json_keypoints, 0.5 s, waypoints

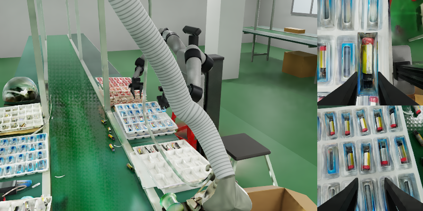R 291 -178 209, 9 62 -78, 98 -17 -2, 34. L 150 -71 154, -4 -54 -84, -100 5 1, 25. Camera 819 1706 864, -32 -88 -34, -94 34 0
{"right": {"points": [280.2, -251.8, 302.9, 264.4, -173.1, 209.6, 317.7, -182.4, 208.5]}, "left": {"points": [154.4, -5.7, 255.1, 127.2, -69.7, 154.7, 171.8, -72.1, 154.1]}}

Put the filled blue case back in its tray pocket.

{"right": {"points": [278.9, -253.6, 303.0, 263.1, -175.8, 208.9, 317.3, -185.6, 207.8]}, "left": {"points": [142.0, -13.4, 228.3, 128.7, -76.6, 126.6, 148.7, -77.5, 126.5]}}
